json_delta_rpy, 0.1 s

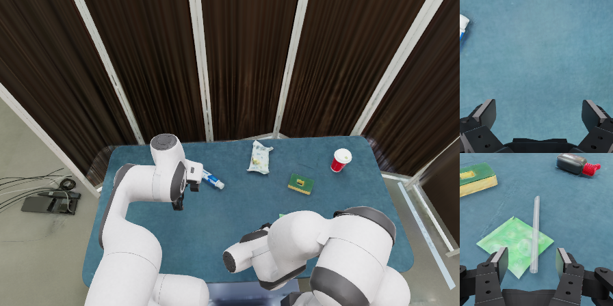R 266 -142 84, 48 -65 -59, -81 -59 -1, 48. L 325 247 297, -2 -1 -100, -100 1 2, 85. Camera -95 50 1224, 55 3 -83, 4 -100 -1

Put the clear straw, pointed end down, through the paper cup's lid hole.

{"right": {"position": {"x": 3.5, "y": -4.3, "z": -4.2}, "rotation": {"roll": 0.2, "pitch": 0.0, "yaw": -0.2}, "grip": 0.49}}
